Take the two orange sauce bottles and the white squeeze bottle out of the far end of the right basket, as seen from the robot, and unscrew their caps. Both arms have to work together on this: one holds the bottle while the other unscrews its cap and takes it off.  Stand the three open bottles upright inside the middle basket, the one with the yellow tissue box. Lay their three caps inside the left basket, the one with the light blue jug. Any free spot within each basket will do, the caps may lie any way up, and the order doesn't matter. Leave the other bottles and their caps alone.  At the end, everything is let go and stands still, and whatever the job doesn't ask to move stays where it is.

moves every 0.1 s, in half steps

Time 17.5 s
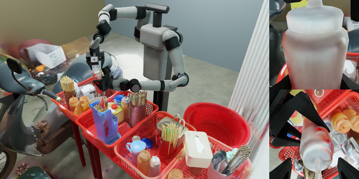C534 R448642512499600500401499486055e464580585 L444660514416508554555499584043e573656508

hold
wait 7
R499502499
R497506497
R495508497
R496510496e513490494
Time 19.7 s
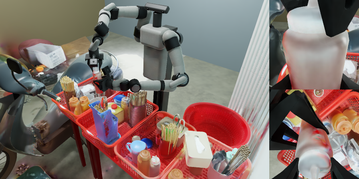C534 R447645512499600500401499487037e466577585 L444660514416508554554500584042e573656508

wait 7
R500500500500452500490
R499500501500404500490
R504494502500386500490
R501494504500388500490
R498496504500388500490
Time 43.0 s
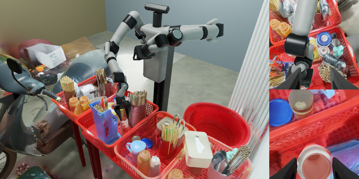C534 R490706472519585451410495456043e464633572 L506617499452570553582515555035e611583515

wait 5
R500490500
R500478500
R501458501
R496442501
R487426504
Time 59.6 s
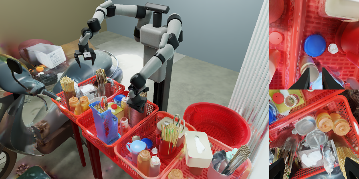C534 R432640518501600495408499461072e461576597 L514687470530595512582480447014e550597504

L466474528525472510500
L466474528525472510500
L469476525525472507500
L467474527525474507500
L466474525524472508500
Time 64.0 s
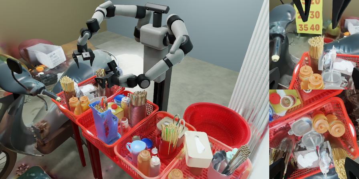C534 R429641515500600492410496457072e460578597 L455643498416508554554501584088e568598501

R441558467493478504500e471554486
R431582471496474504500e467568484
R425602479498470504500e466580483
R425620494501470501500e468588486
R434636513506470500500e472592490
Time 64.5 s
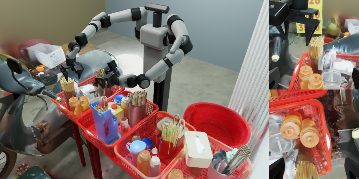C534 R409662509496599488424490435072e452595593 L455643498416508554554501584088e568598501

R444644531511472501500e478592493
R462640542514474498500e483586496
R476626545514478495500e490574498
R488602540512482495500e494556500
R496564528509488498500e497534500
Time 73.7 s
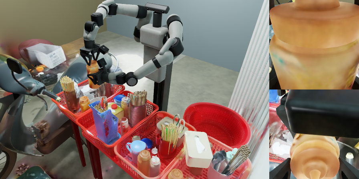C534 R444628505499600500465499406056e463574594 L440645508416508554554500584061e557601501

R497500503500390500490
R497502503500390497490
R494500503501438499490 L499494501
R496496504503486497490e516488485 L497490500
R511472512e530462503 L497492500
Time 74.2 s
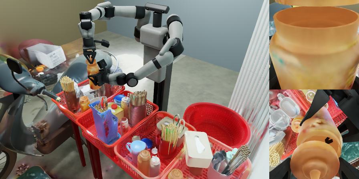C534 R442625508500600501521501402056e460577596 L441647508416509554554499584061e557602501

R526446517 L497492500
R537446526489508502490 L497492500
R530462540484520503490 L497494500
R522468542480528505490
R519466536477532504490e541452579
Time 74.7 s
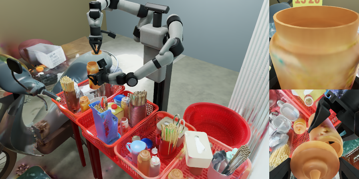C534 R451614515497599489508490401056e466566610 L440646508416509554554499584061e557602501

R524466532476532503490e547456573
R525464531476530506490
R527464533476530506490
R524470535477530504490
R522472537476530503490
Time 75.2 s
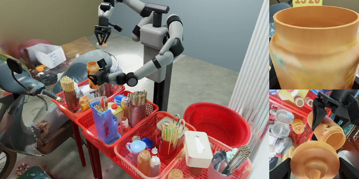C534 R458606524488595471482469406056e477558627 L440646508416509554554499584061e557602501

R522470534476532503490
R524470535477532504490
R525470534477530504490
R521476529480526505490
R516480526481524503490
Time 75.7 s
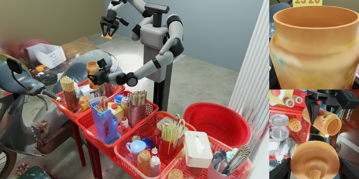C534 R464599532475587458461451422056e486557640 L440646508416509554554499584061e557602501

R513488521487518501490
R509490516490514501490
R502496509496508501490
hold
R497506500
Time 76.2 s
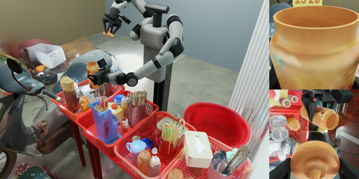C534 R466596534471584455456446428056e489557643 L440646508416509554554499584061e557602501

R497506500
R497506500
R497506500
R497504500
hold
R496518493500500497490e495500491
R487566477508500491490e478496463
R479636462518502481490e456496421
R481702455528502475490e438504383
R498750464534500472490e427520359
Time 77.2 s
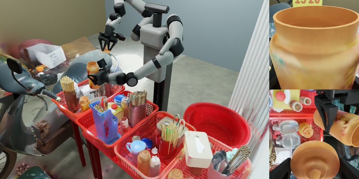C534 R460627528480592467447462424056e481558627 L440646508416509554554499584061e557602501

R521776481534498472490e425544344
R545784508535496474490e432570343
R565768533534494478490e444588351
R578734545528492483490e462596368
R581688546521492487490e478594394
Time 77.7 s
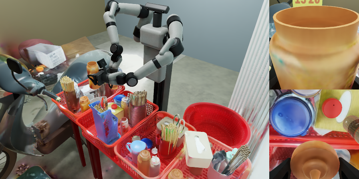C534 R470692535496600495444493418056e467575593 L440646508416509554554499584061e557602501

R572636538513492491490e489578421
R548578521507494493490e498548453
R522530504502496496490e501520480
R506504492
R500500492
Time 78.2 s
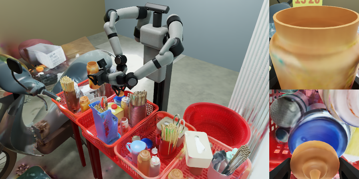C534 R478706540499600500447500415056e466584584 L440646508416509554554499584061e557602501

R502500493
R502498493
R502498493
R502500496
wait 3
R501512499
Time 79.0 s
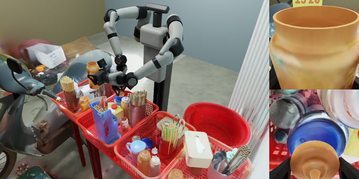C534 R478706539500600499447499415056e465585583 L440646508416509554554499584061e557602501

R500524500
R501532501
R505534503
R503526500e480534502
R501518501e480530507
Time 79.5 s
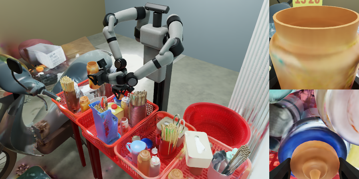C534 R479712538500600498447498415056e463591582 L440646508416509554554499584061e557602501

R500514506
R497510511504500502516
R498506510504500502516
R498504510503500500514
R495502507
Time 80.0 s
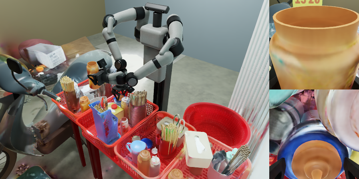C534 R479713538500600498447498415070e462593582 L440646508416509554554499584061e557602501

R497502505
R497502505
R498502504
R498502504
R498500504
R499486501
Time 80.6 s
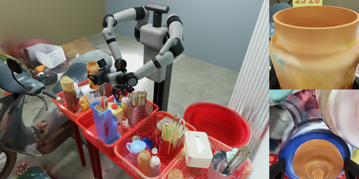C534 R479714539500600499447499415070e462592583 L440646508416509554554499584061e557602501

R499472501
R499444499
R500424497
R500400492e513430545
R499388496e520424555
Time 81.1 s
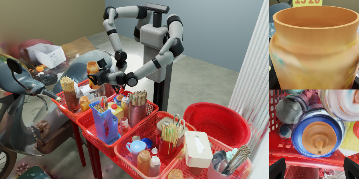C534 R479697540501600500447501415070e465580590 L440646508416509554554499584061e557602501

R496382496
R495382497
R493382495490510495500
R489384499482520489500
R457398503478524485500
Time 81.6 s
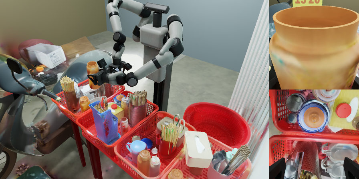C534 R476669540504600494440497420070e471564609 L440646508416509554554499584061e557602501

R436410506477524483500
R416420508477526483516
R409428509477524483516
R411428497477524483509
R416426484477524483500
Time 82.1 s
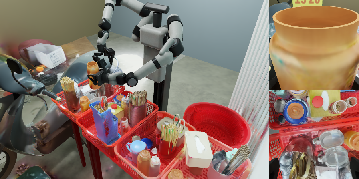C534 R454650542515595473423494436085e472564629 L440646508416509554554499584061e557602501

R435420454474522483500
R450422438477522483500
R470430419478520482500
R480434408478520482500
R489448413482520483500
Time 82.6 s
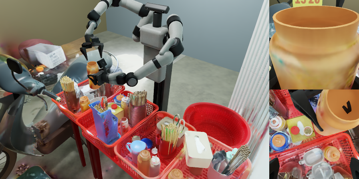C534 R443630524521585451411495454085e469565625 L440646508416509554554499584061e557602501

R489452419484520485500
R495464437488514489500
R497474452491510492500
R500488473495506494500
R502496487
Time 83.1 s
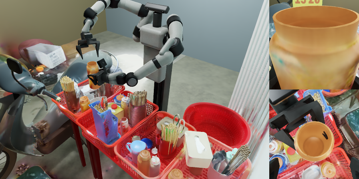C534 R441623512521579443407498463085e467566618 L440646508416509554554499584061e557602501

R503498497
R502496496
R502496496
R502496496
R503498497
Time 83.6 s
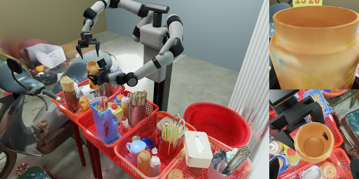C534 R441623512522579442407499464085e467566617 L440646508416509554554499584061e557602501

hold
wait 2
R505522482e492508483
R517566450e480524454
R526584442e476530443
R523552466e485520465
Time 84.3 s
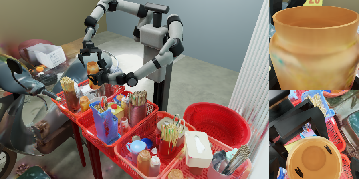C534 R445634504522579443407500463085e464570611 L440646508416509554554499584061e557602501

R506514492
R493492498
R494494500
R496494498
R496496498
R497496500
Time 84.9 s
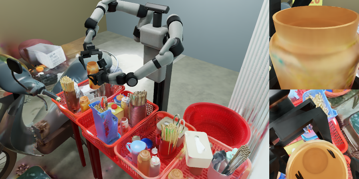C534 R445635503522579443407500463085e463570610 L440646508416509554554499584061e557602501

hold
hold
R501500499500498500460
R501500499500498500460
R500500500501500501460
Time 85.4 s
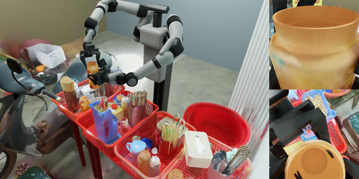C534 R445635503522579442407499463065e463570610 L440646508416509554554500584061e557602501

R500502500501500501460
R500500500500500500460
R499500501500500500460
hold
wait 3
L500500500500500500530
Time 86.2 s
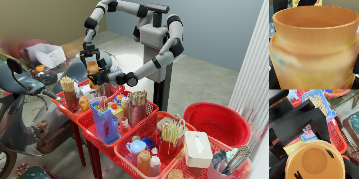C534 R445635503522579442407499463064e463570610 L440646508416509554554500584062e557602501

L501500499500500500530
L501500499500500500526
L501504501500500500507
L501506501
L503506500
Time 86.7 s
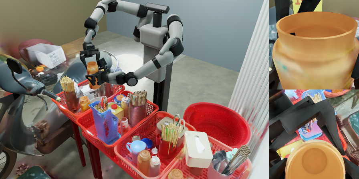C534 R444635504522579443407499463064e463570610 L440645508416508554554500584088e557601501

L501504501
L513494494
L525484489
L545470478
L557458473
L575446476
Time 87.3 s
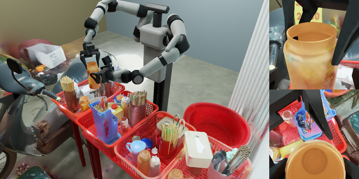C534 R444635504522579443407499463064e463570610 L449638504416508554554500584088e565596502

L587438481
L587440486489506491500
L581444486478512485500
L578440492471516483500
L577446496468516483500
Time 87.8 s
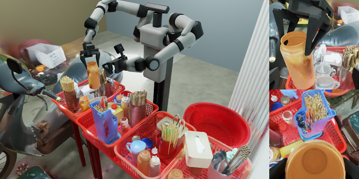C534 R444635504522579443407499463064e463570610 L470624501422524558561507579088e582581509

L577450496470516481500
L577450496470516481500
L577450496470516481500
L578450497470516481500
L578452494470516481485
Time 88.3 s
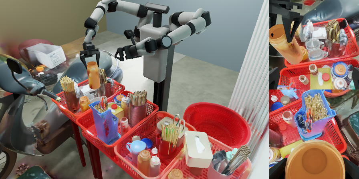C534 R444635504522579443407499463064e463570610 L489612501437551559574515566085e593570521

L578450492470514481485
L571452490474512483492
L566454489475512484500
L551466492481510488500
L540472494484508491500
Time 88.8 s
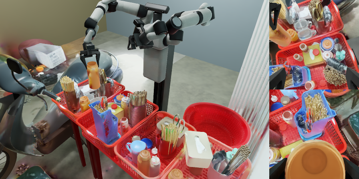C534 R444635504522579443407499463064e463570610 L504602499452570553583517553073e600566529

L523486496492504494500
L509494498
hold
hold
hold
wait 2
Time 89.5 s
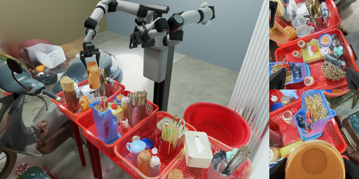C534 R444635504522579443407499463064e463571609 L506601499453572552584517552073e600566530

R495508491e496506490
R479534471500500503490e485524468
R462572445500498503490e471552440
R459612430e463580420
R466646429501498499490e465600413
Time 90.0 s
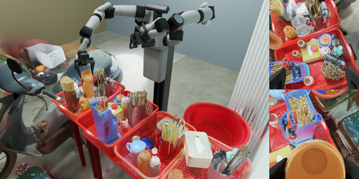C534 R436647492520578441407497464064e458581598 L506601499454572552584517552073e600566530

R478660434e473610416
R493656447500500494490e486608427
R503632465500500494490e494590446
R505586479e500558467
R505536490e502526485
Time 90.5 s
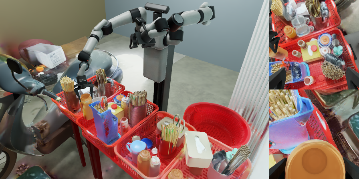C534 R434677482523578442407501464064e455602584 L506601499454572551584517552073e600566530

R500504494
R496496496
R497498497
hold
hold
R497516497e502510493
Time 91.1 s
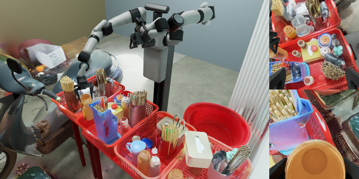C534 R434677481523577441407500463064e456603583 L506601499454572551584517552073e600566530

R493556495e505534479
R495606497e512562465
R505638503e518580460
R518634508504500496490e522576464
R522594507e517554477
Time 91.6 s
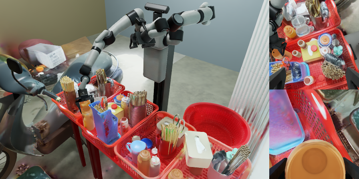C534 R433702481522578441407500464064e459616577 L506601499454572551584517552073e600566530

R514536501e509522489
R504504496
hold
hold
hold
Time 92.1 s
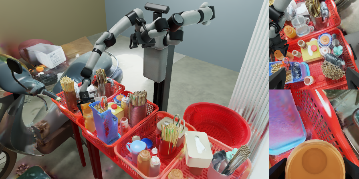C534 R434704481523578441407500464064e460618575 L506601499454572551584517552073e600566530

hold
R500512500
R500526500
R503528503
R508526503
R506522500
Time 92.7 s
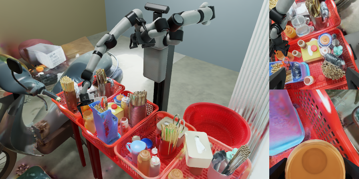C534 R433709481522577441406499465064e461621574 L506601499454572551584517552073e600566530

R504514499501498499514
R507508502501498499512
R506502500501498499511
R504506504
R504508504
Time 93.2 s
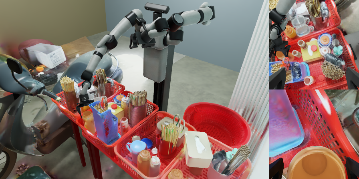C534 R433709480522577440407499464075e462621573 L506601499454572551584517552073e600566530

R503508506
R503506506
R501506504
R498504504
R500492503
R500480503
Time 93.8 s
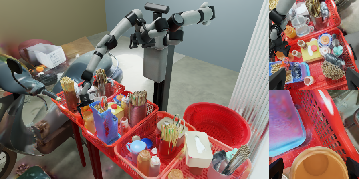C534 R435708480524577441407500463075e462620573 L506601499454572551584517552073e600566530

R500458500
R493440501
R490420501
R489408502
R489396502
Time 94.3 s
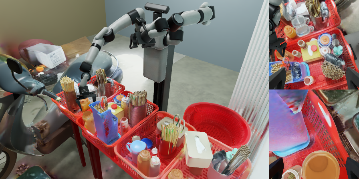C534 R435691480524577442407501462075e458609579 L506601499454572551584517552073e600566530

R490388501
R492398524507502505500
R492410545518500508500
R488428564526500511500
R489436572530502513500
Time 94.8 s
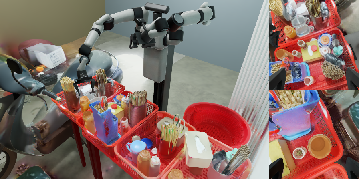C534 R434670490518587453407499462075e459591586 L506601499454572551584517552073e600566530

R494444575533502513500
R494444575533500513500
R496446573532498514500
R493448573533500516500
R495454563528500513500
